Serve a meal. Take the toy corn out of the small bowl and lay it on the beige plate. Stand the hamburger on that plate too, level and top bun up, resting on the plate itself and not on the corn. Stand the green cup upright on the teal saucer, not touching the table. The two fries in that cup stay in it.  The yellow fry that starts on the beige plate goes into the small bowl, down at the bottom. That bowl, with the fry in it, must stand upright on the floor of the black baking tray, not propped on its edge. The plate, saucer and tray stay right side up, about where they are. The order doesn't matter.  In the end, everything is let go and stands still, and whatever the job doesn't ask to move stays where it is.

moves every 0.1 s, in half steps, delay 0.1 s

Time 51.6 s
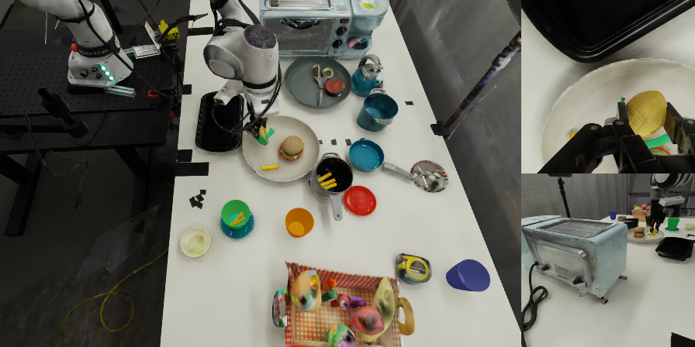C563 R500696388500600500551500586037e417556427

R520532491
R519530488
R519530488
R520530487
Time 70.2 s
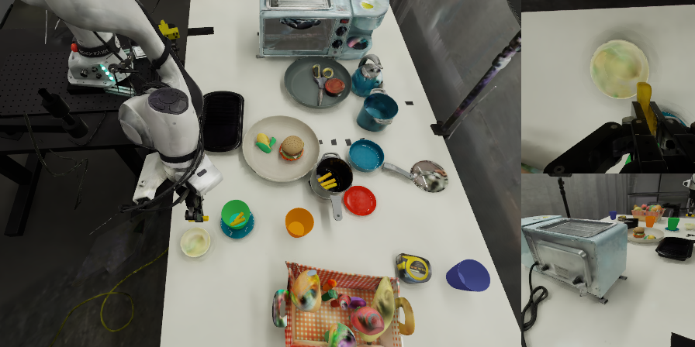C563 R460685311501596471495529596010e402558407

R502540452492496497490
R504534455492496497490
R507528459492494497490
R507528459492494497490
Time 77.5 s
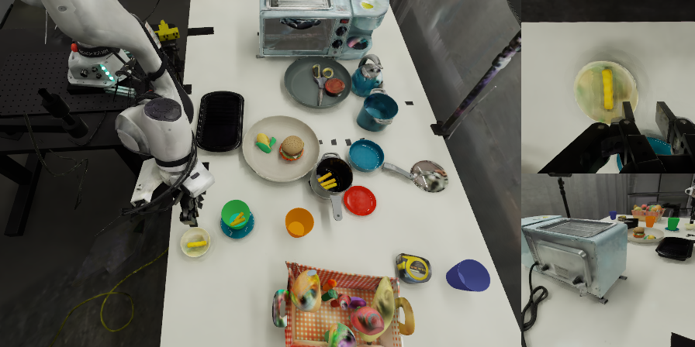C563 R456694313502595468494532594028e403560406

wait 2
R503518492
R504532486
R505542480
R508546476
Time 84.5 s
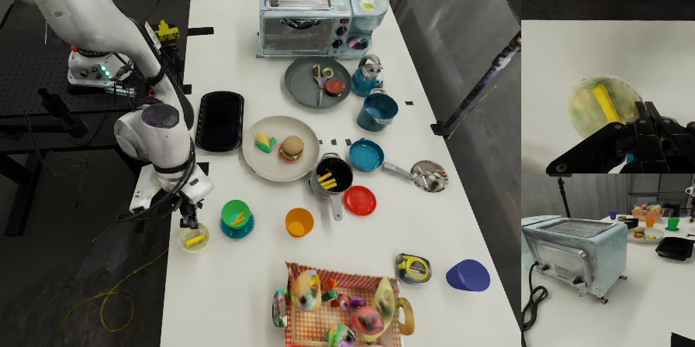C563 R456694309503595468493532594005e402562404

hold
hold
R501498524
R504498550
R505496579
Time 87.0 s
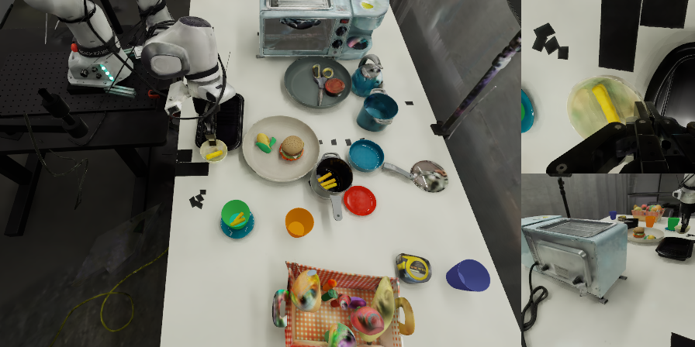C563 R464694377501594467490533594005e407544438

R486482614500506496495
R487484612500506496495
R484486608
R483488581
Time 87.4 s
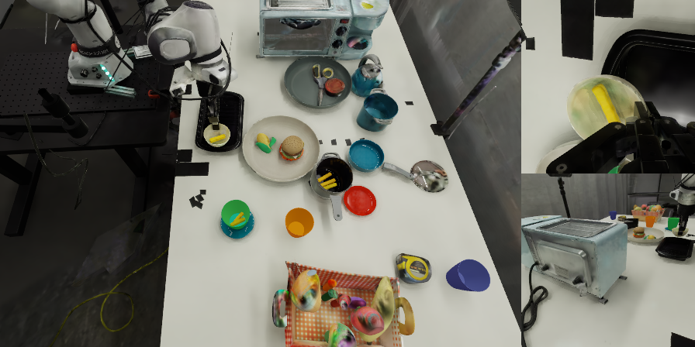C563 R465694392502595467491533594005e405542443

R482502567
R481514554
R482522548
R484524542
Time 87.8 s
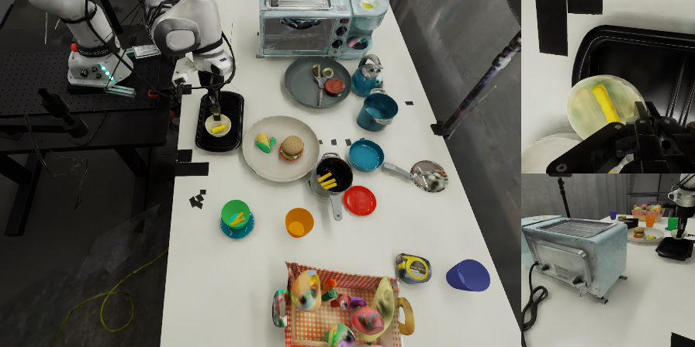C563 R465695400502594467492533594005e405541446

R485528531
R488528523
R489528517
R496526514
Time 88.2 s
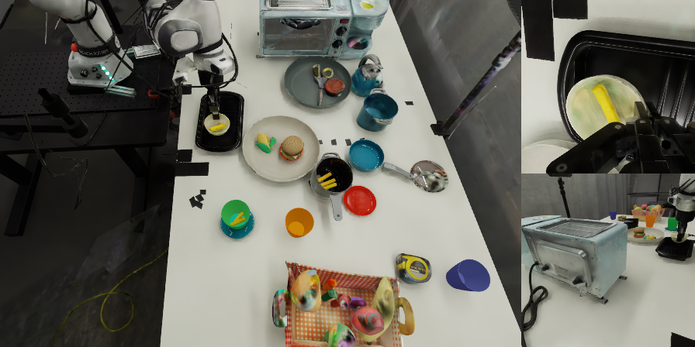C563 R463698403501594467492533594005e407542447

R499524513
R501524513
R501524513
R501518513
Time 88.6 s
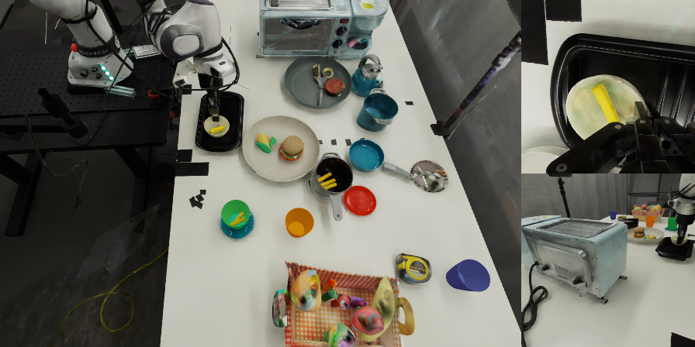C563 R463701404501594467492533594005e410544447

R501512513
R501506513
R500502512
R499502513
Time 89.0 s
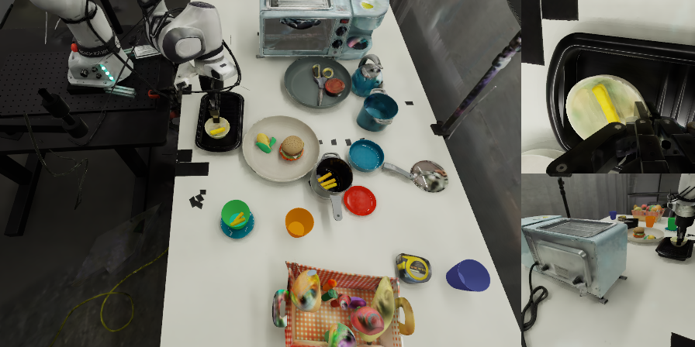C563 R463703404500594467492533594005e412545447

R499502513
R497502512
R495502511
R493502507
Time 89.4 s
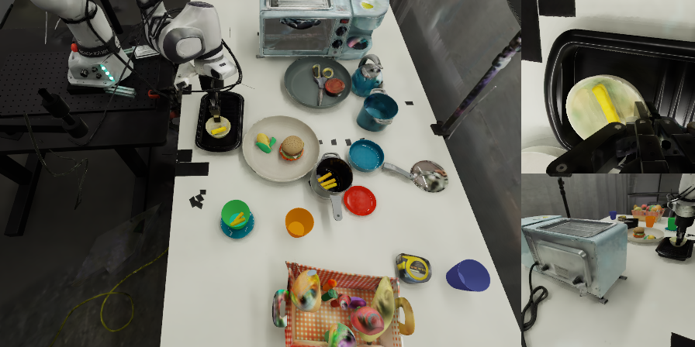C563 R464703404502594467493533594005e413546448

R492500505
R493498503
R497498501
hold
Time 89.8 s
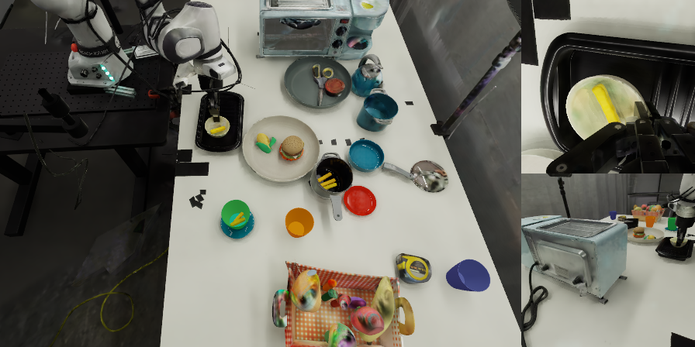C563 R463703405502595467494533594005e413546448

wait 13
R500504500
R502508501
R504510500
R504514500
R504514500501498503523
R504514500501498503523
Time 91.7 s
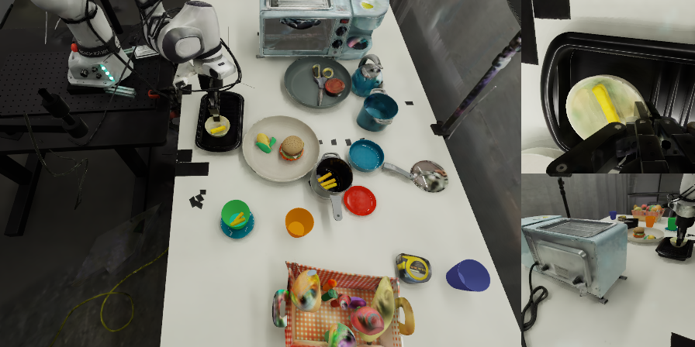C563 R463703405503595468494533594005e413545448

R504490505501500503521
R502464504499500502512
R497438505499500502513
R490416508499498502511
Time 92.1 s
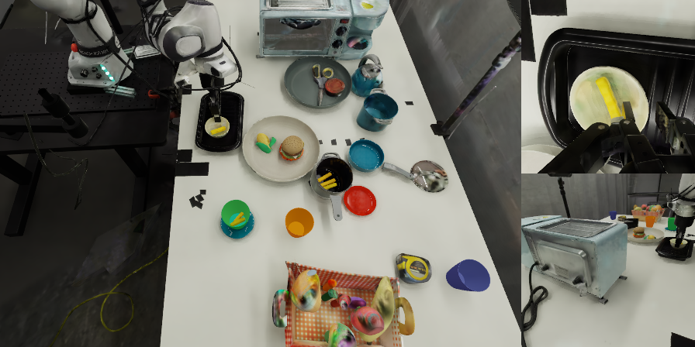C563 R465702406503595468494532595028e411544448

R478404512499498502536
R468398513501498503527
R463398514501498503540
R460400515501498503540
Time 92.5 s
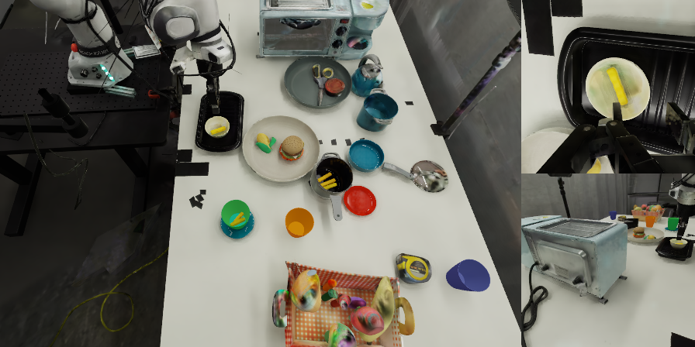C563 R464690408503594467494533594051e398538448

R469428511501498503531
R476456509501498503522
R483480504501500503512
R488496500
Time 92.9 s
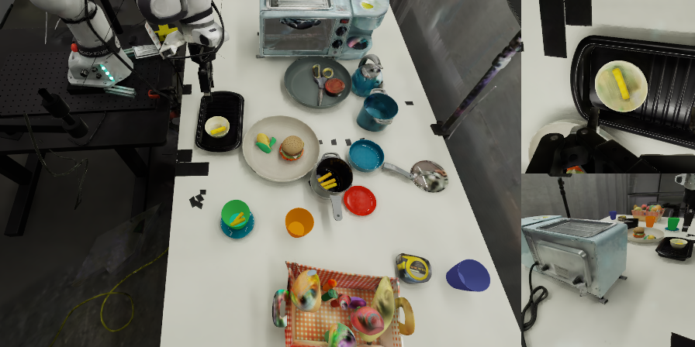C563 R461679409504594468494533594086e383533448

R494500499
R495502497
hold
R500500496
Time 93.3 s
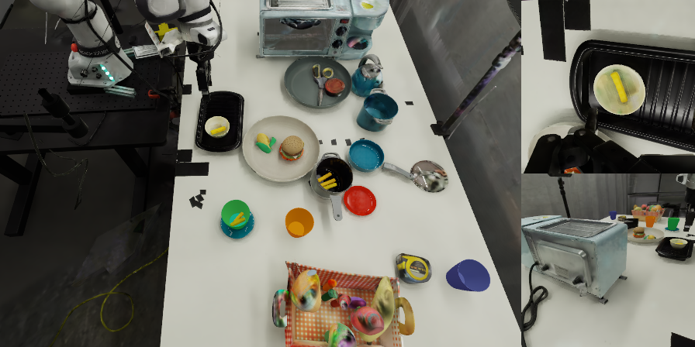C563 R459679410503595468494532594088e381533449

R502500497
R504500498
R504500498
R504498498
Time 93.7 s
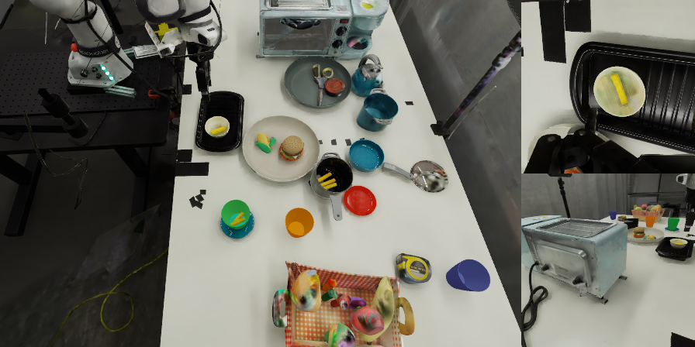C563 R459679410502595468494532594088e381533449

R504498498
R504498498
R504500498
hold
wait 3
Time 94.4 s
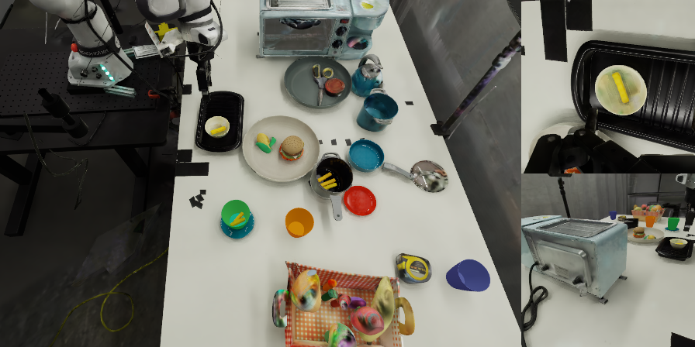C563 R459678409502595468494532594088e381533449

hold
hold
hold
hold
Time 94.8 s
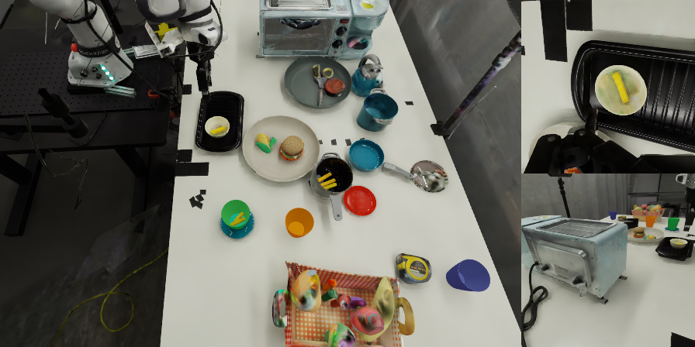C563 R459679409502595468494532594088e381533449

hold
hold
hold
hold
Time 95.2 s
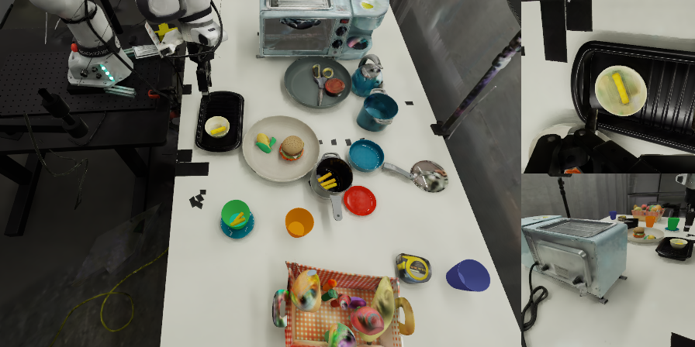C563 R459679409502595468494533594088e382533449

done
